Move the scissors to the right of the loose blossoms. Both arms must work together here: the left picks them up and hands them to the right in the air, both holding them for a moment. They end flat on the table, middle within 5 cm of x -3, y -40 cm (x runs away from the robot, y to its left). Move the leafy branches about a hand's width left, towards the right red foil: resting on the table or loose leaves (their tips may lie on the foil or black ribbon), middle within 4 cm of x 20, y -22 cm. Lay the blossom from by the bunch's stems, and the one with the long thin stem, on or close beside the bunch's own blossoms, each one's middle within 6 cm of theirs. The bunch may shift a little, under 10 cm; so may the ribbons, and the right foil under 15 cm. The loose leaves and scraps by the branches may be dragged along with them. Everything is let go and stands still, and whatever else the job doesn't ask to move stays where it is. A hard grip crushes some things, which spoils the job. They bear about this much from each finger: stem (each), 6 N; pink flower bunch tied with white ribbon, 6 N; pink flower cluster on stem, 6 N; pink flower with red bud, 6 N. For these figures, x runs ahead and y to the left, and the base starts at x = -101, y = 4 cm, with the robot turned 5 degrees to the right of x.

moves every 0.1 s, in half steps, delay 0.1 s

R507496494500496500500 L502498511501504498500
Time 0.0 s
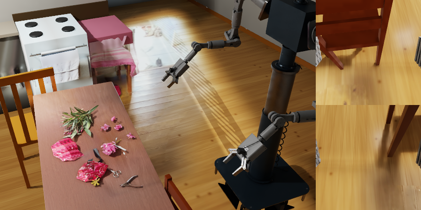C533 R506795754434570473463501593082e629737806 L580791551430567474467502594081e708737596 E500537

R519498490501492498500 L504496523500508496500
R521496489501492498500 L503496527498508495500
R521498489500492500500 L503496527498508495500e512492464
R516500491 L503496520499508497500e514490456
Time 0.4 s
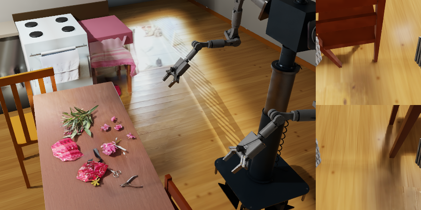C533 R509793751435570469458501591082e630737808 L580790557431569478472503596081e708736594 E500537

R518500492501494498500 L504498519497510497500
R521498489501492498500e498494527 L506498524498508495500
R521496489500492500500e498494527 L505496527500508496500
R521496489500492500500 L502496529500510496500e503490469
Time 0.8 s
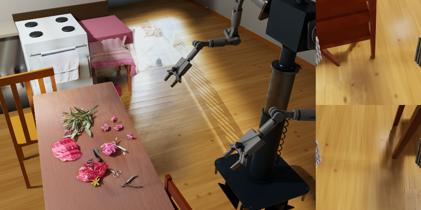C533 R512791749436570467454501589082e630736811 L580790562432571481478504597081e709735588 E500537

R521498489501492498500 L503496527498510495500e503490465
R522498487501490498500 L505496527498510495500
R522496487501490498500 L505496527500510496500
R523498490501492498500 L505496527500510496493
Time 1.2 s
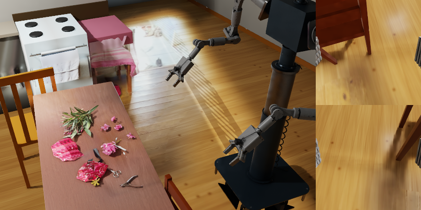C533 R516789746439570463448501586082e630735815 L581789567434574486485506599081e708734585 E500537

R521498489500492500500 L505496527498508495493
R522498487500492500500 L502496529498508495495
R524496488501492498500 L502496529500510496500e494492476
R524496488501490498500 L503496527500510496500e495492474
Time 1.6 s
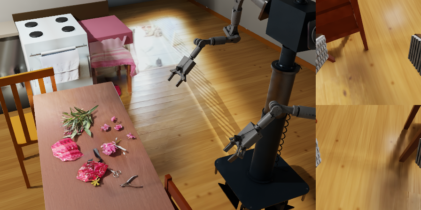C533 R519788744441570459444501583082e630735817 L581789574436576489491506599072e707734583 E500537

R521496489501490498500 L505498526498510495500
R521498489501492498500 L504496529500510496500
R522496487500492500500 L504496529500508496500
R524496488500492500500 L503496527500508496500
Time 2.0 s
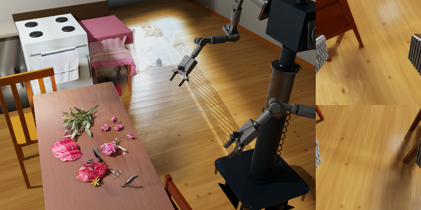C533 R523786741444570455438500579082e630734820 L582788579439579493498507600072e705733580 E500537

R523498490501492498500 L502496529500510496500
R523498490501490498500 L504496529498510495500
R522496487501490498500 L505496527498510495500
R522496487501492498500 L503496527500510496500
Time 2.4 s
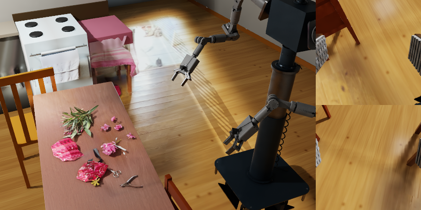C533 R527784738447570452433500575082e629733823 L582787585442581497505508600072e702732580 E500537

R521496489500492500500 L503496527500508496500
R523498490500492500500 L505496527500508496496
R523498490501492498500 L504496529500510496500
R524496488501492498500 L503498527500510496500
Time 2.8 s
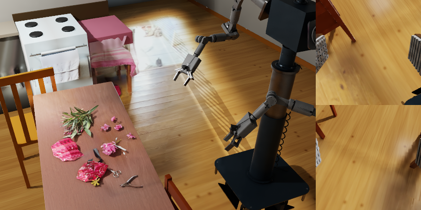C533 R530782736449570449429500571082e629732825 L583786591445583500512507599069e699732579 E500537

R524496488501490498500 L502498529500510496500
R523498490501490498500 L505496527498508495500
R521498489500492500500e502498505 L505496527498508495500
R522496487500492500500e503498503 L502496529500510496500
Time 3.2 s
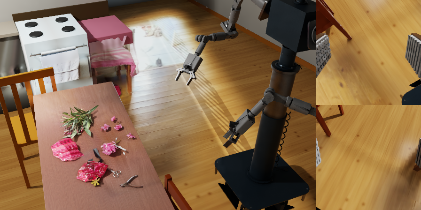C533 R534780733452570446425499566082e627731827 L583786597448585503518508598068e695732579 E500537

R523496490501492498500 L502496529500510496500
R523496490501492498500 L504496529500508496500
R521498489501492498500 L505498527500508496500
R522496487501490498500 L503498527500510496500e482494491
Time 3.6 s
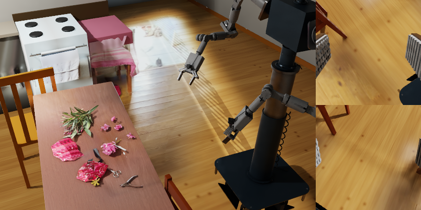C533 R538779730456570444421500561082e627731828 L583785603451587506525507597068e691731579 E500537

R524496488501490498500 L503496527500510496500e482492491
R523496490501492498500 L505496527500510496500
R523496490500492500500 L503496527500510496500
R521496489500492500500 L503498527498508495500
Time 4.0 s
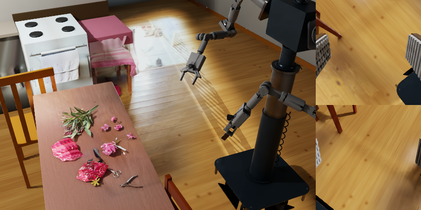C533 R542777727460570441417499556082e625730829 L583784609455589510532506595068e687730579 E500537

R523498490501492498500 L504498529500508496500
R523498490501492498500 L504496529500510496500
R524496488501492498500 L505496527500510496500
R524496488501490498500 L504498529500508496500
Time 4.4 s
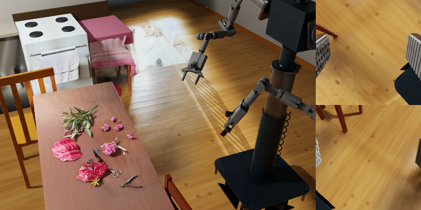C533 R545775725463570439414500551082e624729830 L584783615459590512538505592068e682729580 E500537

R521496489501490498500 L503498527500508496500
R521496489501492498500 L504496529500510496500e478490496
R523496490500492500500 L505498527498510495493e477490493
R523498490500492500500 L503498525498510495493
